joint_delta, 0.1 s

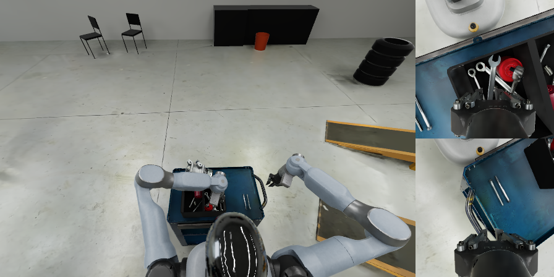R joints -108 -20 73 102 1 35 -60, 452 -328 166, 15 19 -97, 46 85 24, 17. L joints 135 72 -91 -103 10 -23 59, 396 -7 57, 7 -3 -100, 33 95 0, 25. Camera -44 59 1158, 68 -1 -74, -2 -100 -1

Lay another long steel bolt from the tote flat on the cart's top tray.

R500500500500500500500501 L475490488489475488514500
